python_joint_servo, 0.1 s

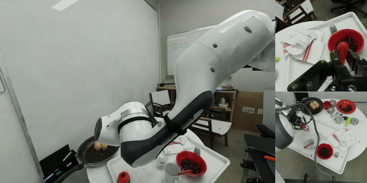R joints 34 56 -12 -75 -26 85 -13, 559 102 268, -32 -77 -55, -78 54 -31, 16. Camera 388 543 640, 55 -80 -24, -83 -55 -6
arm.servo_j([0.602, 0.971, -0.211, -1.312, -0.455, 1.477, -0.229])
arm.gripper.move(0.016)

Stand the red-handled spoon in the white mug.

arm.servo_j([0.652, 0.959, -0.205, -1.370, -0.563, 1.388, -0.392])
arm.gripper.move(0.000)
